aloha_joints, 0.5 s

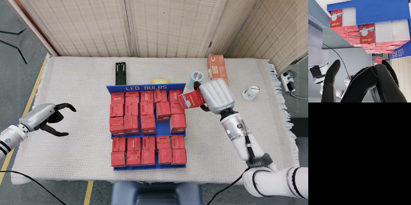R joints 84 -48 -15 -125 -31 75 -28, 476 -168 317, 19 51 -84, 85 33 40, 55, tips -35 90 124, -48 136 136, -41 83 78, -53 81 63, -67 76 50. L joints 0 -55 -72 -93 20 -22 46, 399 314 269, -11 -86 -50, 99 -14 2, 82, tips 33 77 133, 49 146 142, 41 79 82, 51 81 63, 66 81 50. Camera 217 -2 872, 40 0 -92, -1 -100 0
[-0.006, -0.964, -1.264, -1.620, 0.342, -0.386, 0.799, 0.81, 0.033, 0.077, 0.133, 0.049, 0.146, 0.142, 0.041, 0.079, 0.082, 0.051, 0.081, 0.063, 0.066, 0.081, 0.050, 1.463, -0.837, -0.254, -2.178, -0.543, 1.314, -0.486, 0.54, -0.035, 0.090, 0.124, -0.048, 0.136, 0.136, -0.041, 0.083, 0.078, -0.053, 0.081, 0.063, -0.067, 0.076, 0.050]

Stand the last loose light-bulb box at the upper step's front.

[-0.006, -0.964, -1.264, -1.620, 0.342, -0.386, 0.799, 0.86, 0.033, 0.077, 0.133, 0.049, 0.146, 0.142, 0.041, 0.079, 0.082, 0.051, 0.081, 0.063, 0.066, 0.081, 0.050, 1.525, -0.766, -0.330, -1.766, -1.469, 1.006, -0.023, 0.36, -0.035, 0.089, 0.124, -0.048, 0.136, 0.136, -0.041, 0.083, 0.078, -0.053, 0.081, 0.063, -0.067, 0.076, 0.050]
